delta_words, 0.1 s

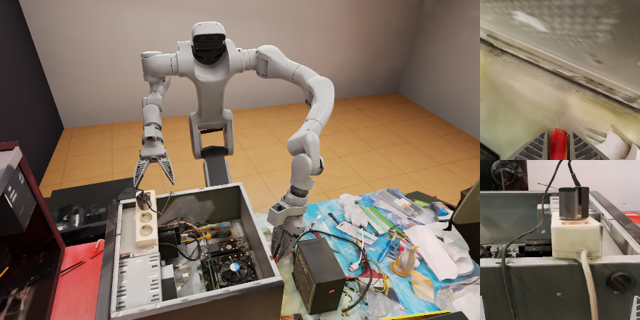R -306 712 888, 18 35 -92, -98 0 -20, 119. L 124 864 690, -23 94 -26, -63 6 78, 15. Base. Camera 896, 0 56 83, 100 0 0

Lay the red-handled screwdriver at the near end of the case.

R right 0 L left 6 up 9 near 3 tipnear 4 tipleft 5 close 15 B500500500
